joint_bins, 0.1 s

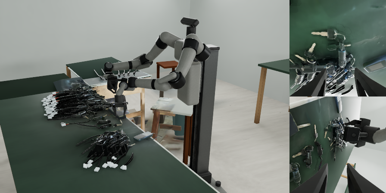R joints -24 36 -10 -79 -92 -86 19, 455 -156 178, 6 91 -41, 1 42 91, 27. L joints -40 24 -58 -95 -63 39 -98, 493 102 97, 7 31 -95, -96 27 2, 40. Camera 931 1691 829, -33 -88 -34, -94 35 0

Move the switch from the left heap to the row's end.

128 128 128 128 128 128 128 75 129 128 127 129 128 131 128 113
